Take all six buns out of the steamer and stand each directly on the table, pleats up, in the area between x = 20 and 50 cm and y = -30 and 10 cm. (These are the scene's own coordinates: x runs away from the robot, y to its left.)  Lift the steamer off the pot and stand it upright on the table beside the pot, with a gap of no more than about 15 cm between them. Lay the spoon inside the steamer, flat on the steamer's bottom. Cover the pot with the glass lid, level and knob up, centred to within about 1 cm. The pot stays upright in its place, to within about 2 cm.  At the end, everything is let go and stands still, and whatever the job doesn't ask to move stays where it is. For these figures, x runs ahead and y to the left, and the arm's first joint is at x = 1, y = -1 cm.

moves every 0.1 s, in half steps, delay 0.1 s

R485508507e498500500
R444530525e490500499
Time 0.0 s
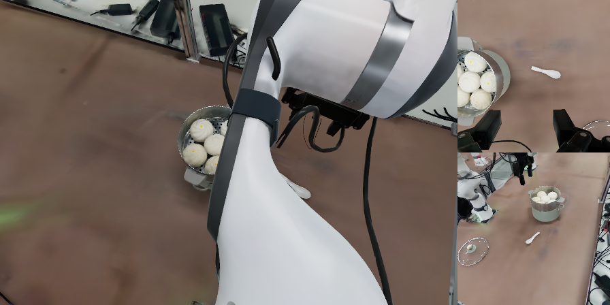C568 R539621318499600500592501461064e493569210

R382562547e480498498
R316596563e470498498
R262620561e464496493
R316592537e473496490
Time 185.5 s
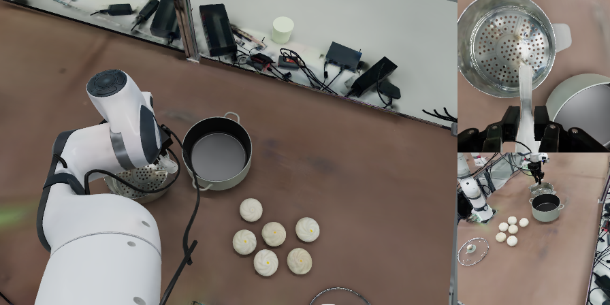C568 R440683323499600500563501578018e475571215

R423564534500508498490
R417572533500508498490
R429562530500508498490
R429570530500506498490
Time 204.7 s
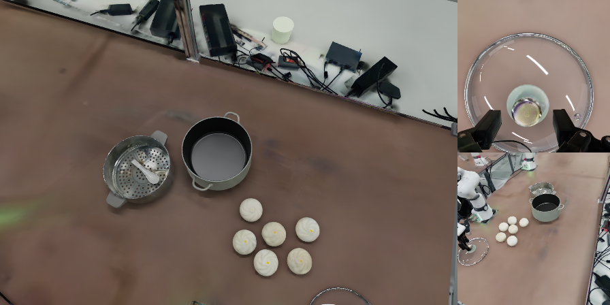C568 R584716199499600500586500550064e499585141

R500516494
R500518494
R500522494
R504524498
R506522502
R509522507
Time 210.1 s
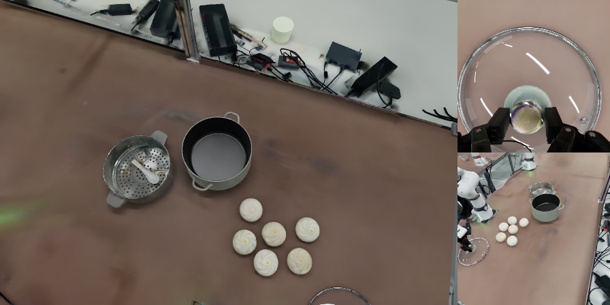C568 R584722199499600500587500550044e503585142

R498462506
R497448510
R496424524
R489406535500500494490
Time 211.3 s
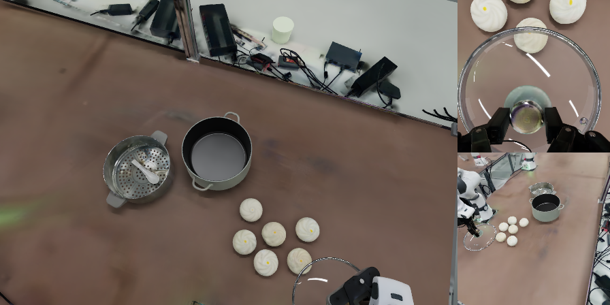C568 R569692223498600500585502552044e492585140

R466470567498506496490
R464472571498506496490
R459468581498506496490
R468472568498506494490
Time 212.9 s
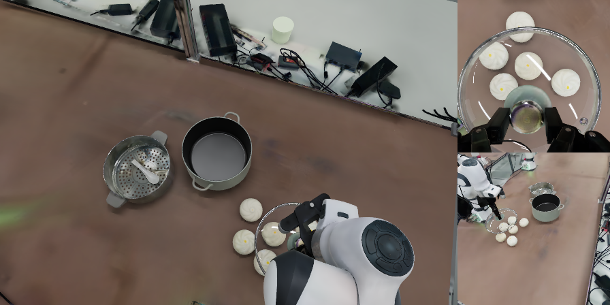C568 R543680260496600502585502553043e503580149

R479494583495508492490
R479496589495508490490
R472494598497508490490
R481496585497508490490
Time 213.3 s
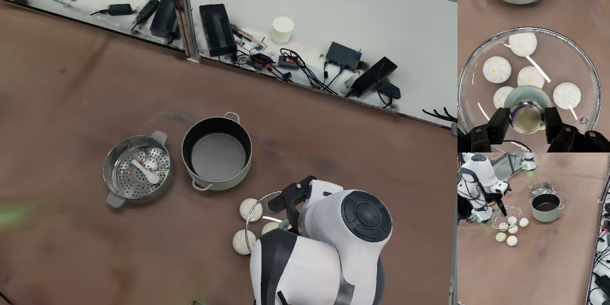C568 R537678269495600501585503553043e505577156

R477498588495508490490
R475500590495508490490
R468500600497508490490
R477502586497508490490
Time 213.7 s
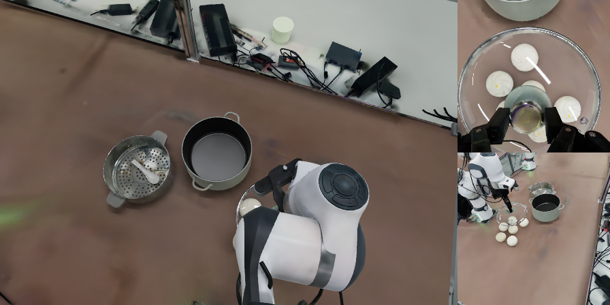C568 R530676278495600501585504553043e506574164

R475504590497508490490
R472506592497508490490
R466504600499508490490
R475506586499508490490
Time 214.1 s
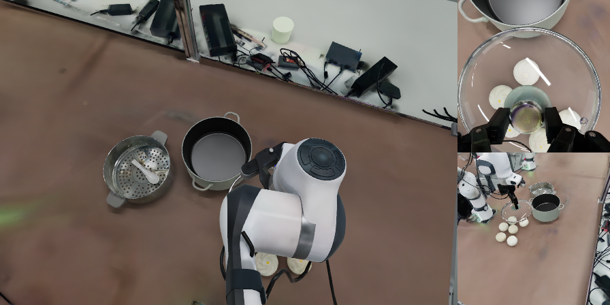C568 R523675287495600500585504553043e505571173

R471508590499508490490
R468510594499508490490
R462510601499508490490
R473510588499508488490
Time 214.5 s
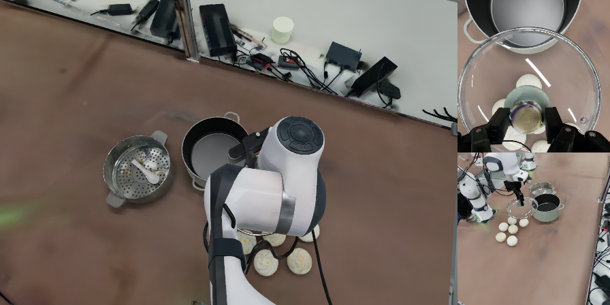C568 R516674296495600500585504553043e502569182

R469512590497508488490
R466516594499508488490
R460516601499508490490
R471516588499508490490
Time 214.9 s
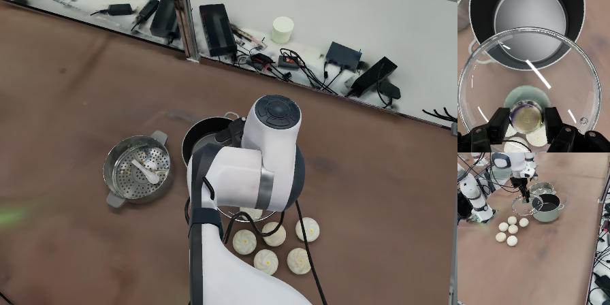C568 R508674305495600500585504553043e499567191

R469518590499508488490
R466520594499508488490
R458522599499510490490
R469522586499510490490
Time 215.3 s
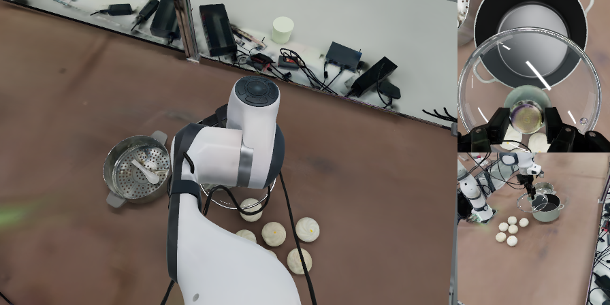C568 R501674314495600500584505553043e494567200

R467524590499508488490
R467528588499508488490
R465528587499508488490
R469528582499508490490
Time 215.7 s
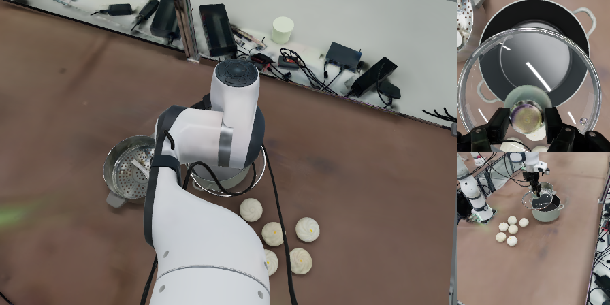C568 R493674323495600500584504554043e488568208

R476530574499510490490
R485530565499510490490
R491530555499510490490
R494528548499508490490
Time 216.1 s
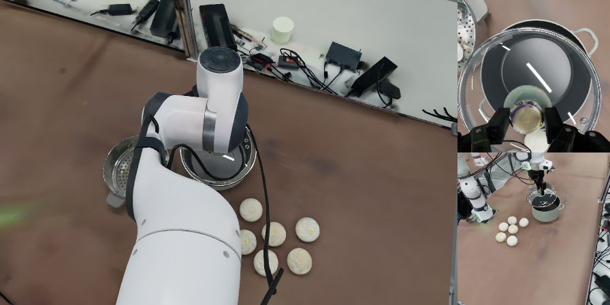C568 R487676331496600500584504553043e483570215

R497528542497508490490
R499528540497508490490
R499528538497510492490
R499528538499510492490
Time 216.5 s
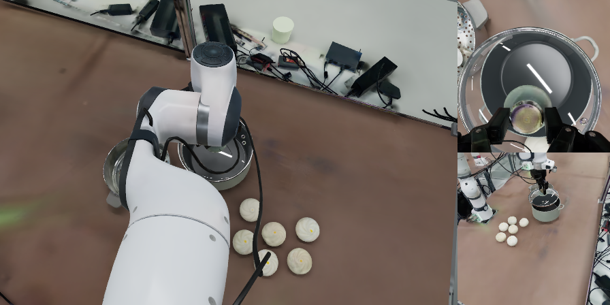C568 R485676334496600500584503554043e481571218

R501528536499510492490
R504528530499508490490
R508526527499508490490
R510526523499508490490
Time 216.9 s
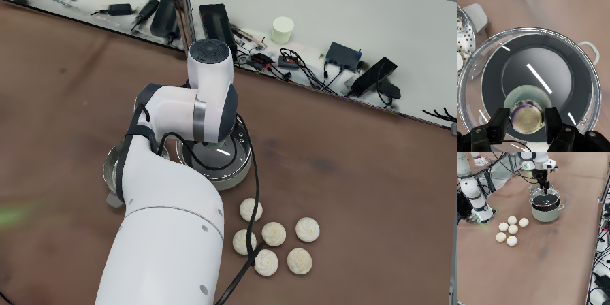C568 R483677336496600500584503554043e480572220

R512524521499510492490
R512524521499510492490
R512524521499508492490
R513520517499504492490
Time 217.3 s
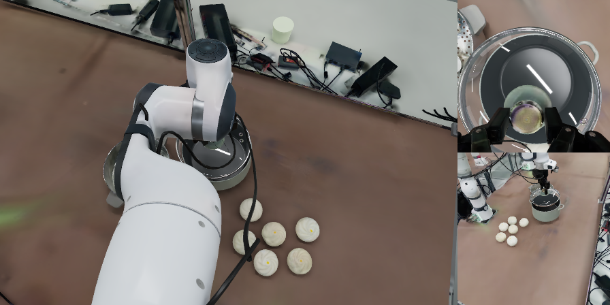C568 R483678337497600500586503551043e479572222

R511512513
R509504507
R508496503
R506492498
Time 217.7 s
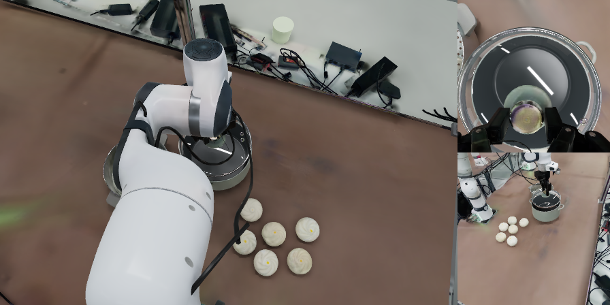C568 R484681339500600499587501550043e477574225

R506492495
R505494492
R503496492
R501496492
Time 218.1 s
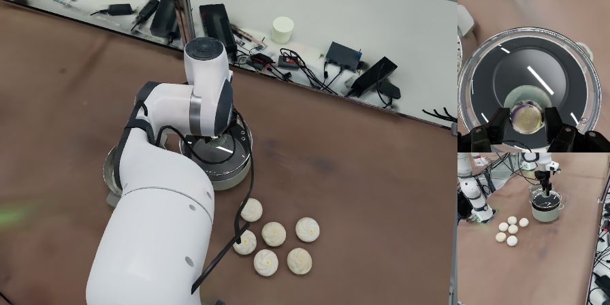C568 R485680340500600499587500550043e477574225

R499496492
R499496492
R499498492
R497500490
R497502492
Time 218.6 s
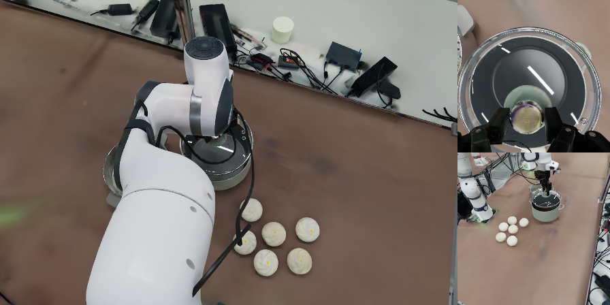C568 R485680340501600500587500550043e477574225

R497502494
R496502496
R496502500
hold
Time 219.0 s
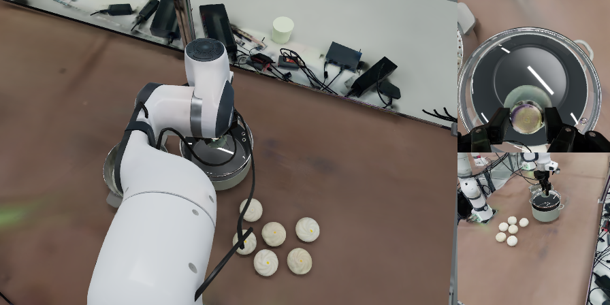C568 R485680338500600499587500550043e478574224

R498508502
R500516500
R502522498
R502526498
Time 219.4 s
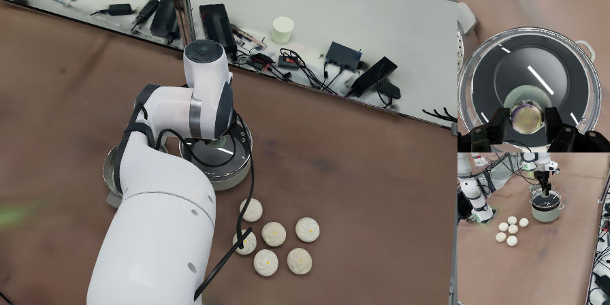C568 R484681338500600500586500550043e478573224

R502520500
R502520502
R502520506
R502520506
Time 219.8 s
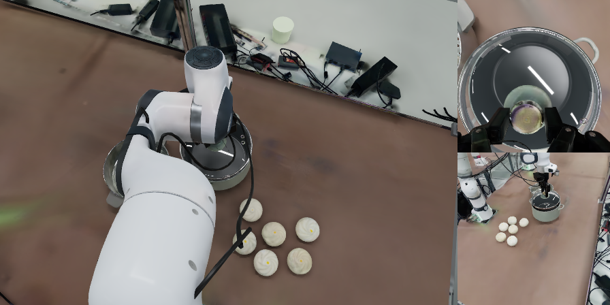C568 R485683337500600500586500550043e478573224

R501522508
R503520508
R503518510
R503516510
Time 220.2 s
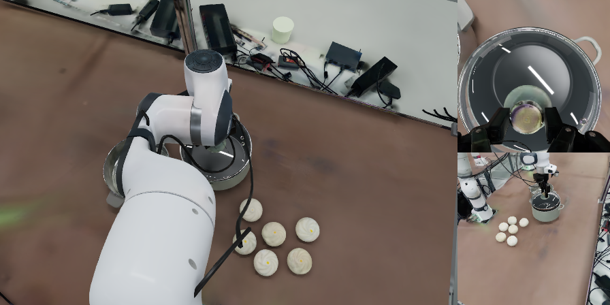C568 R484685337500600500586500551043e477574224

R503516512
R503514512
R503514512
R503514512
R503514512
R503514512
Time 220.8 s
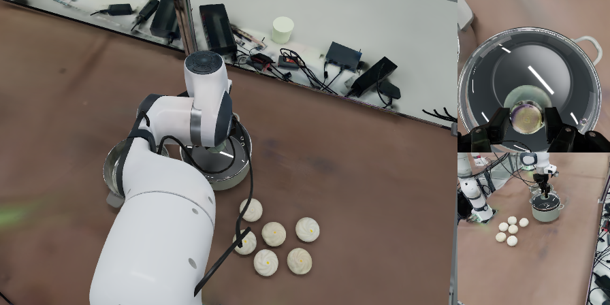C568 R484686337501600500586500551043e477574224

R503510510
R501506510
R499500510
R499496508
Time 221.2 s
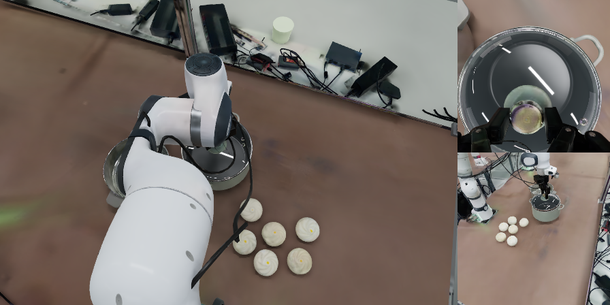C568 R485688337501600499586499551043e477574226

R500494506
R498494502
R498498498
R496500496
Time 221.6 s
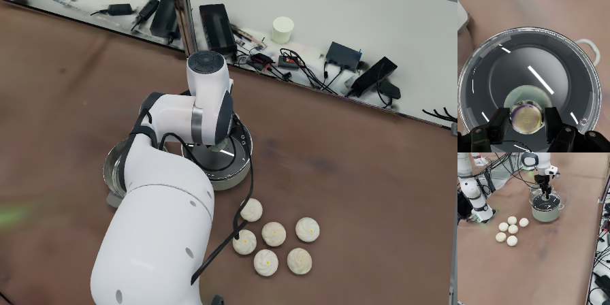C568 R485687339500600500586499550043e476575226

R498500494
R498500494
R498500494
R500500496
hold
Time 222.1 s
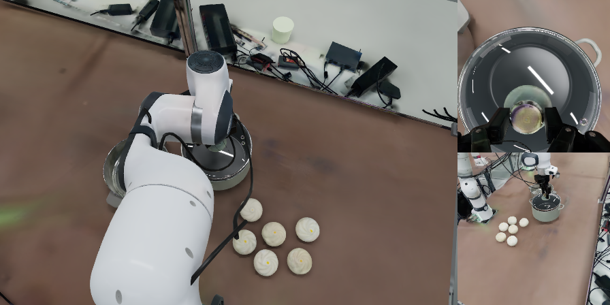C568 R485687339500600500586500550043e476575226

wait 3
R500500500
R500502500
R500504500
R500506500
R500508500
R500510500
R500512500
R500512500
R500512500
R500512500
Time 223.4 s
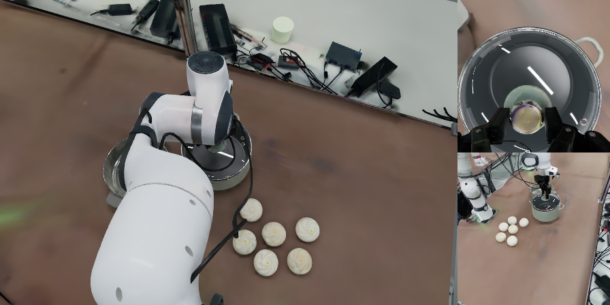C568 R485688338500600499586500550043e476575227

R500510500
R500510502
R502508502
R502508502
R502506502
R502506502
R500506502
R500506502
R500504502
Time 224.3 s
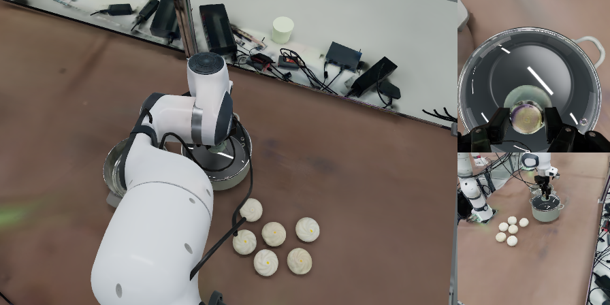C568 R485689338500600499586500550043e476575227

hold
hold
hold
R498498498500500502521
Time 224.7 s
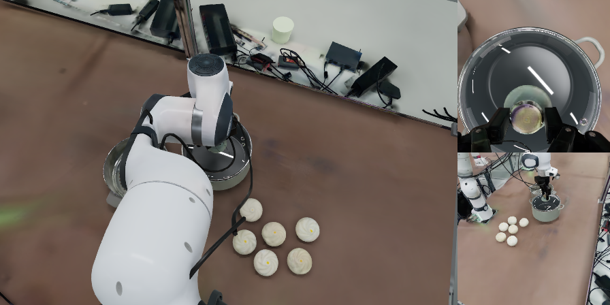C568 R485690339500600499586500550043e476575227

R498498498500500502521
R500498498500500500521
R500500496500500500517
R503506490498500500509
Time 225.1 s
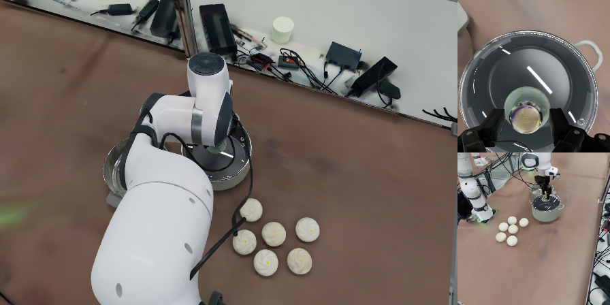C568 R484688340500600501586500550060e476575227

R503512488
R503512488
R503512488
R503510490
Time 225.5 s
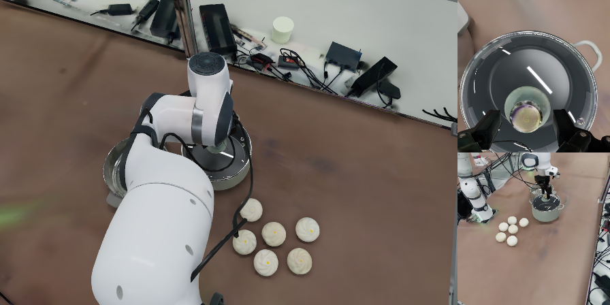C568 R485688339499600501586500550064e476575227

R502506494
hold
hold
R502490502
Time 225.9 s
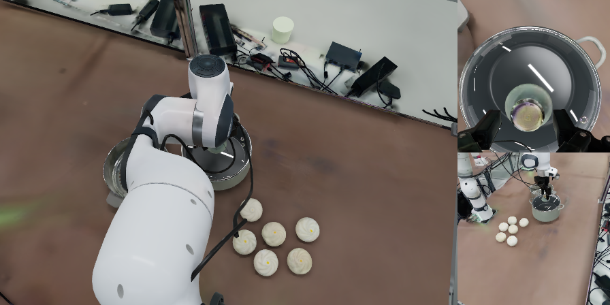C568 R485690338499600500586501550064e476575227

R502482502
R502448502
R502416502
R502380500
R506358498
R510360497
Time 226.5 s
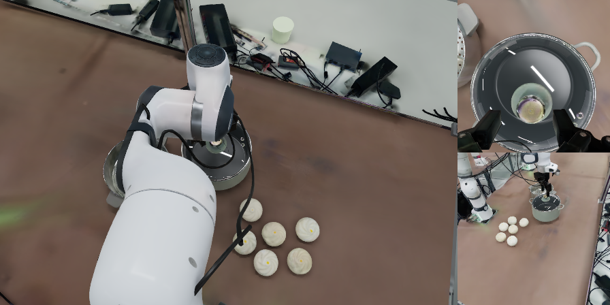C568 R483680339498600500586502551064e478574224

R512372497498504494500
R514398499499504492500
R514420499499506492500
R514444501497506492500
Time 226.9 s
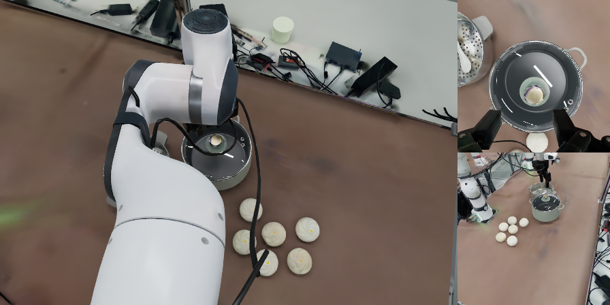C568 R483662338496600501585503552064e481571219

R514458501497506492500
R514472501497504492500
R514482501499504490500
R514490501499504490500
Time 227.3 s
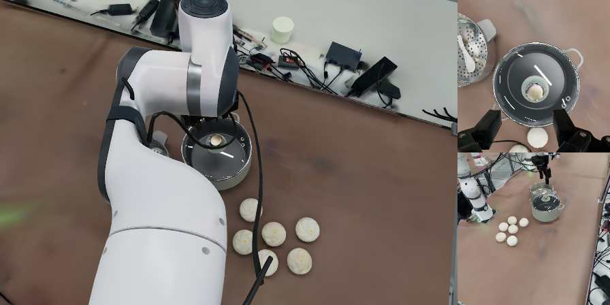C568 R483656338496600500585503552064e481571218

R514492499499504492500
R512492501499506492500
R512492501499506492500
R508494501498504494500
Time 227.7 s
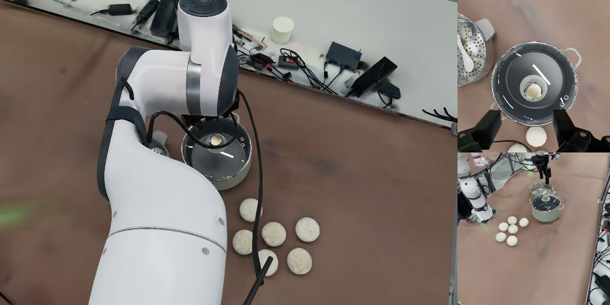C568 R484656338497600500586502551064e481571218

R504494500
hold
hold
hold
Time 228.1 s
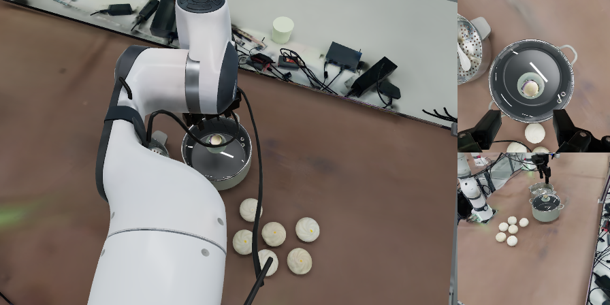C568 R485655338499600500587501550064e481571218

R498504502
R500504502
R502504502
R502504502
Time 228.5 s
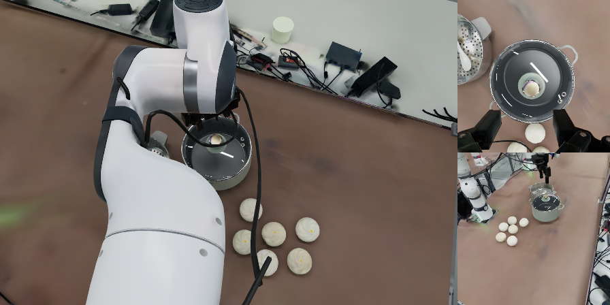C568 R484655338499600500586501550064e481571218

R502504502
R502504502
R500504502
hold
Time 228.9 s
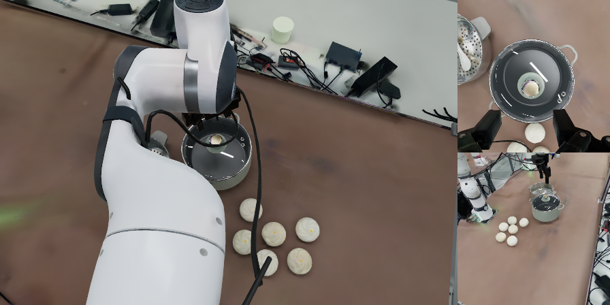C568 R485655338500600500587500550064e481571218

hold
hold
hold
hold
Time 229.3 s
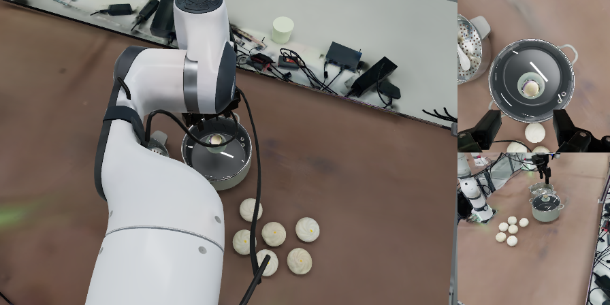C568 R485655338500600499587500550064e481571219

hold
hold
hold
hold
